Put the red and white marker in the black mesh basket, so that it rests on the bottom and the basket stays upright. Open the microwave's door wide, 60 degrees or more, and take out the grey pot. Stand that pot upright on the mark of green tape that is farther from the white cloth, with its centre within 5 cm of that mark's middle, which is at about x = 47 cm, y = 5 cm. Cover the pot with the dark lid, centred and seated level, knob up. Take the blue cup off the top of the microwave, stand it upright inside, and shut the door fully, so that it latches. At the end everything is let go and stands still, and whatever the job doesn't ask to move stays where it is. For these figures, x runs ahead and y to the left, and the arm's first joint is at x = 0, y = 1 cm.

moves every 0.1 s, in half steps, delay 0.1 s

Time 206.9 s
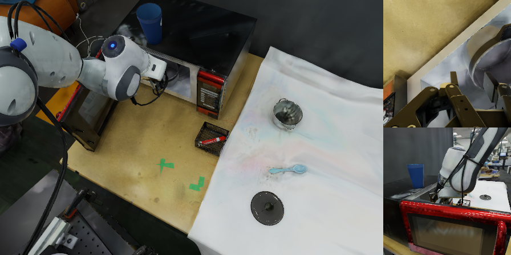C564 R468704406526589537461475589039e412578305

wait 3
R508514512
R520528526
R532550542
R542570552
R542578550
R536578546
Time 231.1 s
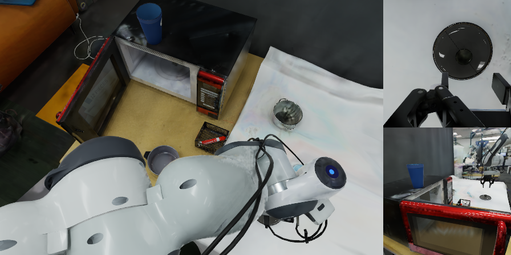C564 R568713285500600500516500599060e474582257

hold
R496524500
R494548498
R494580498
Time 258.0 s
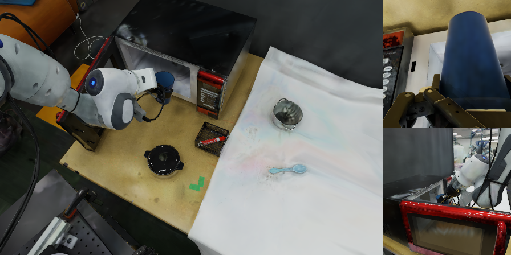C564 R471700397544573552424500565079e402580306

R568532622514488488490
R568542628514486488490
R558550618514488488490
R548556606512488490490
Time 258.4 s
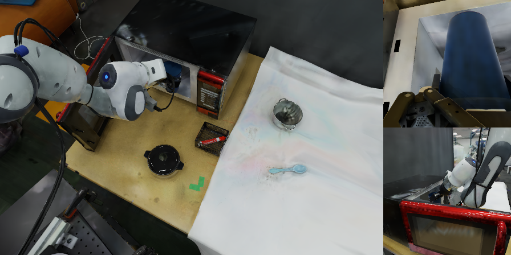C564 R479700411545568558422499562079e407589309

R532560582508490492490
R518562562504492494490
R508550542504494496490
R504536530502494498490
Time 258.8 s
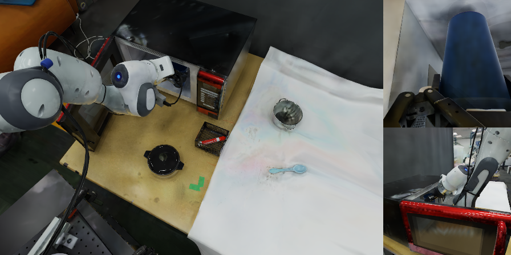C564 R484705420546564561420500560079e412600312

R504526522
R504520518
R502520514
R500522512
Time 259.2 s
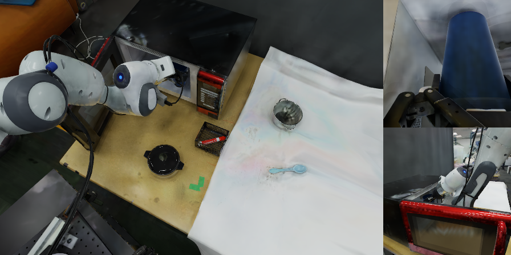C564 R485706422545564562419500559079e412603312

R500522510
R500518508
R500510506
hold
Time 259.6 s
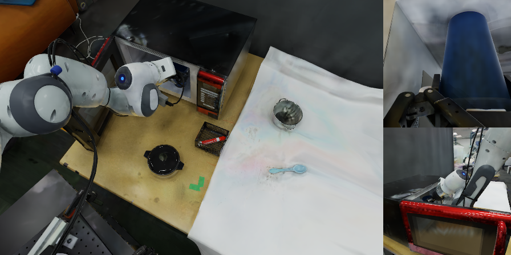C564 R485709423545564563418500558079e413606312

hold
R498502496
R498502496
R498502494
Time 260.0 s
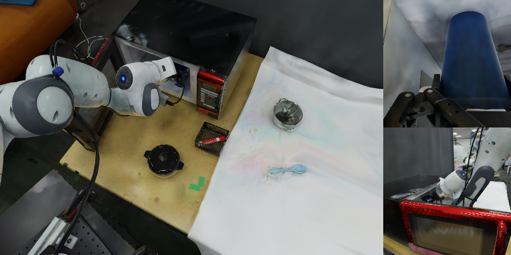C564 R485709424544563563418500558079e414607312

R498502494
R498502494
R498502494
R498502494
R498502494
R498502494
R498502494
R498502494
R498502494500502500514
R498502494500502500511
R498502494500500500511
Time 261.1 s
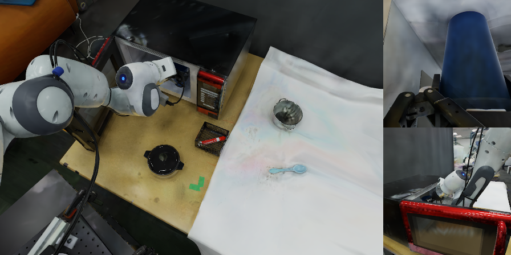C564 R485709423544563563419499558081e414607312

hold
R500490504
R502486508
R502486508
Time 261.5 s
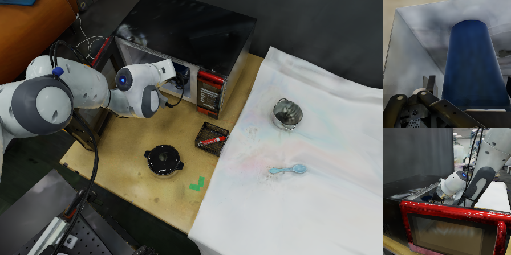C564 R485710422544564562419500558089e413607312

R502488508
R502488506
R502492506
R502494504
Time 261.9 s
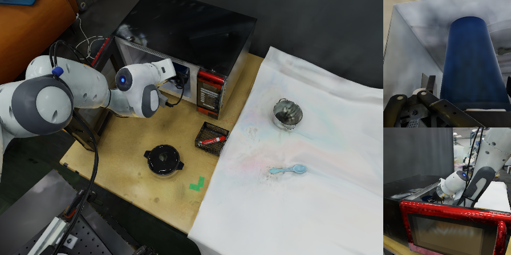C564 R485709423544563563419499558089e413607312

hold
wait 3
R484496474496500502500
R466492450492502504500
R440484414486502508500
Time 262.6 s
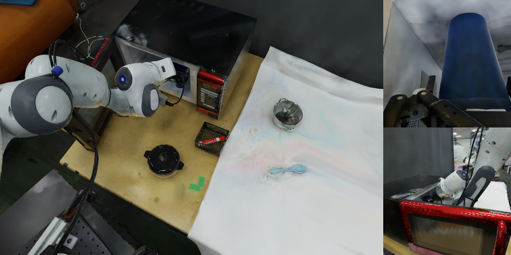C564 R485709423545563563419499558089e413605312

R418476388482500510500
R402456372478498514460
R394440362474494516460
R398396376470486518460
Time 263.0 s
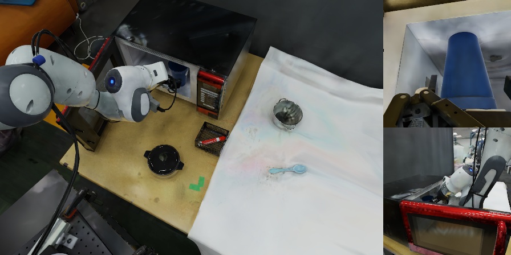C564 R476706412542569559419500558080e409593310

R406358392466478518460
R410332406464474520460
R414316414462472520460
R398324412464472520460
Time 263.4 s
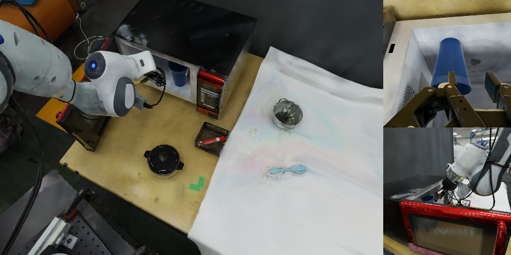C564 R464689402532579552414501551038e409567298

R382338410464474518467
R356380408468480516478
R336416408470484514488
R324458412474492512500
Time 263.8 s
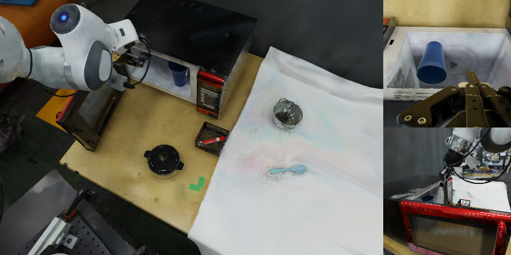C564 R447665393519589541409500541000e410546277

R318486418478498510500
R320500422480504510500
R322504426482508508500
R328502430482508508500
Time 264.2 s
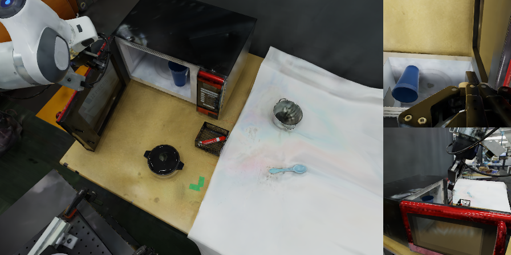C564 R419662382513594531407500538000e404539266

R332500434484510506500
R346508440486508506500
R360518444486508504500
R408546458490508504500
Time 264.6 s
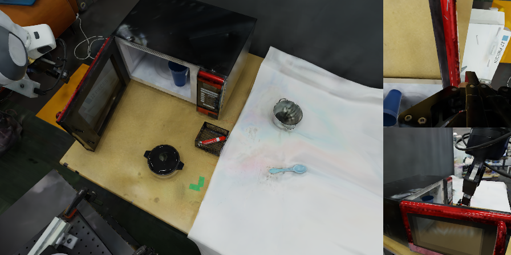C564 R393664373509597523408499540000e399537262

R448570472492508502500
R486586488496506500500
R502596502
R504588508
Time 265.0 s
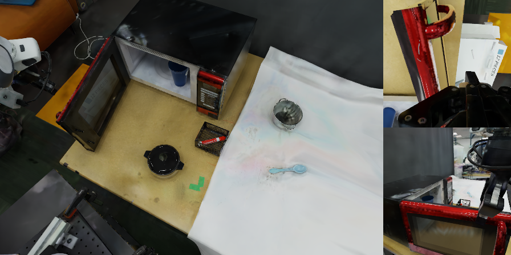C564 R383672367509598519409501541000e397538264

R506576512
R504548514
R502526514
R500510516
